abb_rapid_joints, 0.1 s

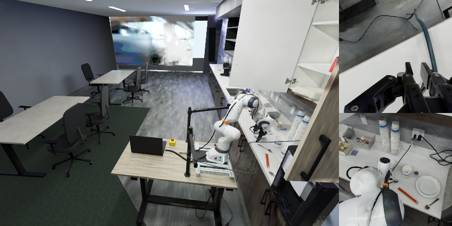R joints 48 25 -16 -124 26 140 38, 440 310 71, -17 10 -98, 45 89 1, 19. Camera -340 -1300 1191, -13 88 -46, 99 15 0
MoveAbsJ [48.4,24.8,-16.0,-123.7,26.4,140.4,38.0], vmax, fine, tool0;
g_MoveTo 18.8;

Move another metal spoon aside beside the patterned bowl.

MoveAbsJ [41.3,26.2,-15.5,-119.1,31.9,134.4,35.7], vmax, fine, tool0;
g_MoveTo 40.3;
